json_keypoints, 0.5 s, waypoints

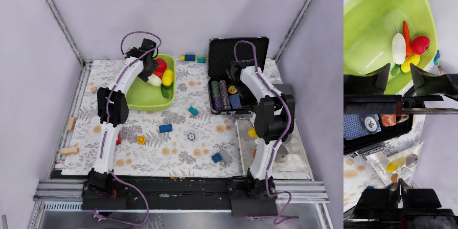R 315 -343 143, -4 -57 -82, -2 -82 57, 2. L 563 147 110, 53 16 -83, 74 -57 36, 63. Camera -182 6 950, 51 2 -86, 1 -100 -2
{"right": {"points": [320.0, -274.6, 241.7, 314.9, -334.2, 137.1, 314.4, -352.0, 149.5]}, "left": {"points": [499.6, 127.5, 210.1, 593.7, 122.8, 124.9, 532.2, 170.4, 95.1]}}

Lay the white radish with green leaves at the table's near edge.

{"right": {"points": [319.3, -274.4, 241.3, 314.2, -334.8, 137.3, 313.5, -351.2, 148.8]}, "left": {"points": [511.7, 119.9, 170.8, 613.0, 119.5, 90.6, 542.5, 175.7, 58.4]}}
